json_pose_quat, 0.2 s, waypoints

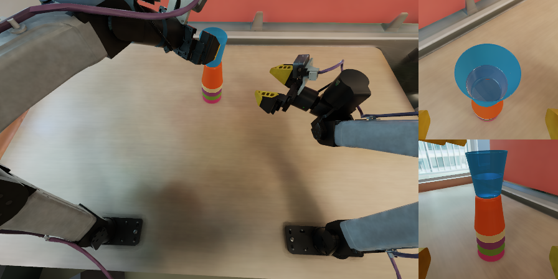R 406 -141 191, 52 85 -2, 85 -52 -2, 93. L 451 53 283, 64 -50 -58, -62 -79 0, 93. Camera 55 5 559, 41 3 -91, 4 -100 -1
{"right": {"position": [0.406, -0.141, 0.191], "rotation": [0.349, -0.626, -0.343, -0.607], "gripper": 0.093}, "left": {"position": [0.451, 0.053, 0.283], "rotation": [0.150, 0.840, -0.291, 0.433], "gripper": 0.093}}

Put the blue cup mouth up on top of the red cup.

{"right": {"position": [0.406, -0.141, 0.190], "rotation": [0.348, -0.625, -0.346, -0.607]}, "left": {"position": [0.430, 0.070, 0.299], "rotation": [0.151, 0.836, -0.301, 0.433]}}
